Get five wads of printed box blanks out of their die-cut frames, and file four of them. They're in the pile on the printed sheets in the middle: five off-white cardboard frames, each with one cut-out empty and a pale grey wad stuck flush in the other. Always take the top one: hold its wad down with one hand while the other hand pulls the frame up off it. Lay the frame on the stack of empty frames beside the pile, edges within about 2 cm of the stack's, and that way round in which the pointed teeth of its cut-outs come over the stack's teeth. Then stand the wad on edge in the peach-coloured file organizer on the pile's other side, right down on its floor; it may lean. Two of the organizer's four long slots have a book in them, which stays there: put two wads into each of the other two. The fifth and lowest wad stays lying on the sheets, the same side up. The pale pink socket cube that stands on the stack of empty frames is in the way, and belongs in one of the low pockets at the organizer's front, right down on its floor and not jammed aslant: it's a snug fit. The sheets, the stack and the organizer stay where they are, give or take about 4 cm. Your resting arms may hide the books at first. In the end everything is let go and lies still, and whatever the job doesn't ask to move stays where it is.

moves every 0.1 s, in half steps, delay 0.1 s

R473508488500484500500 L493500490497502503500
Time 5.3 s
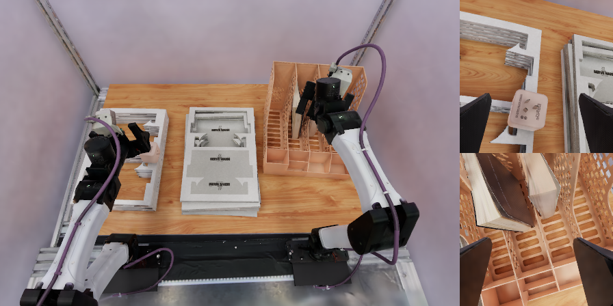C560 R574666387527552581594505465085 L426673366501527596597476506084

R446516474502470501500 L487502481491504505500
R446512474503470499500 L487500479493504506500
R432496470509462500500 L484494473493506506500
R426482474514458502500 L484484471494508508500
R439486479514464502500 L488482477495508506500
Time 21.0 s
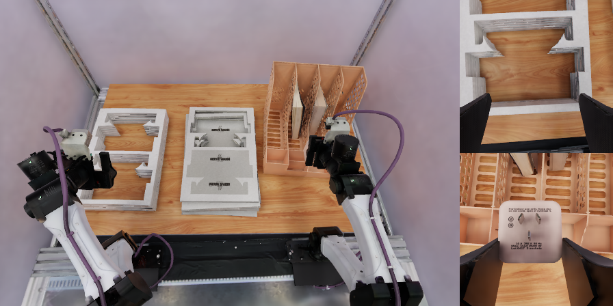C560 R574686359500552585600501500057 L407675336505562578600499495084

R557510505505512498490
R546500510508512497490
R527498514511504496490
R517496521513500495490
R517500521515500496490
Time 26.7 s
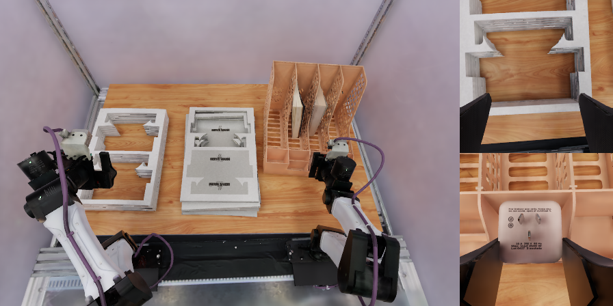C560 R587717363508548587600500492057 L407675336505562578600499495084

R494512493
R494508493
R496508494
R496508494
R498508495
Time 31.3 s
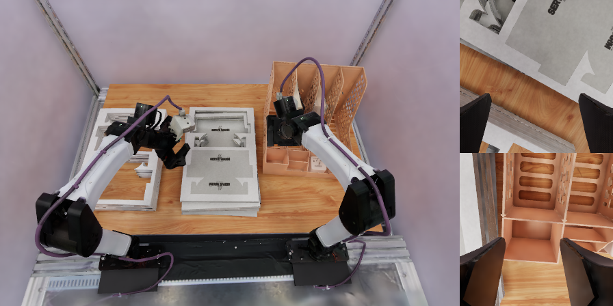C560 R544697375499585552600500502058 L463693361558576529547498412084

R428496540477506497500 L572500525503542499500
R426498537477506498494 L570502520500544500500
R432500531477506498494 L566504514497542501500
R435500524477504498495 L559502509497538501500
R445502515478504499500 L548502501497532501500
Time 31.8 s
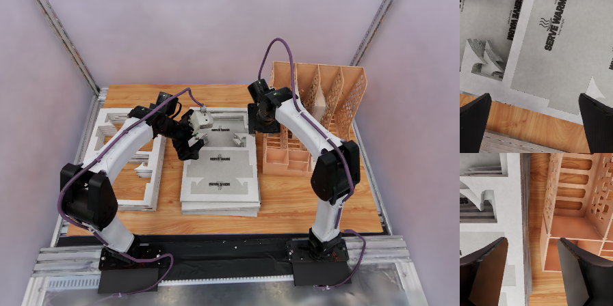C560 R529697384500592540600500501053 L476695368562576517526500404084

R468502503485504500500 L541502496496530500500
R487500494489504500500 L537498497496528500500
R498498490 L536498498496526500500
R496494498 L531500494494524499500
R493492506 L527500488494520499500
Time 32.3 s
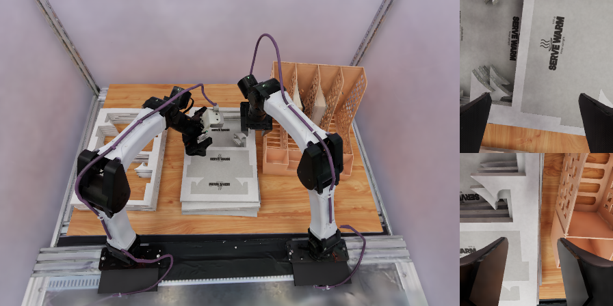C560 R525699384501595531600498501052 L482696371563577509513501401084

R491492509 L525498489494518499500
R491494509 L525498489494518499500
R495500506 L524498491495518498500
R497506501 L522498490495516498500
R499506502 L515498485493512497500
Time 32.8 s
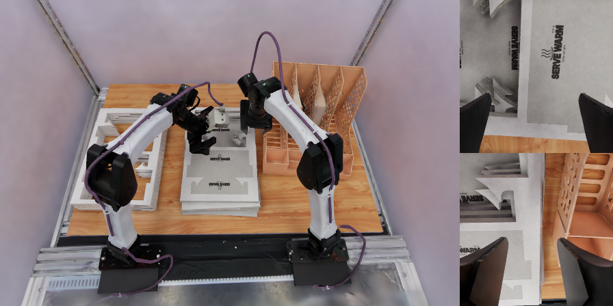C560 R524697385500595532600500500052 L486697373562578505506501400084

R499504502 L512494483493510497500
L510492483493508497500
L509492484495508498500
L511492485495508498500
L508494486495506498500
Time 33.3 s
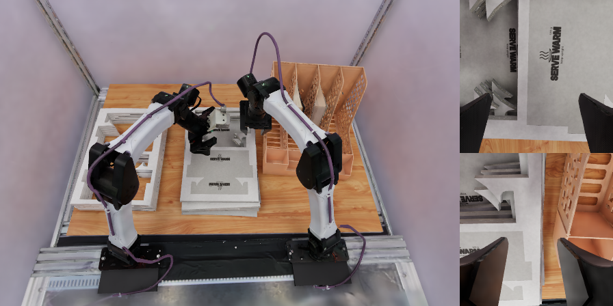C560 R524698385501595531600499500052 L487697372562578502503500400084

L505498489495504498500
L501500494
hold
hold
hold
